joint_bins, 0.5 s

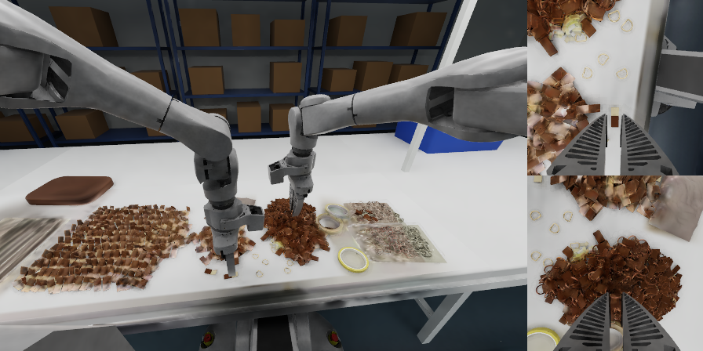R joints 14 -22 -113 -79 26 -41 61, 346 -82 88, 11 0 -99, 97 20 11, 19. L joints -28 30 130 -113 -91 57 -6, 155 120 37, 1 0 -100, -98 -22 -1, 23. Base. Camera -237 26 577, 86 0 -51, 0 -100 0

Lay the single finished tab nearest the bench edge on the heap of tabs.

131 130 120 128 136 131 120 30 128 128 128 128 128 128 128 49 128 128 128
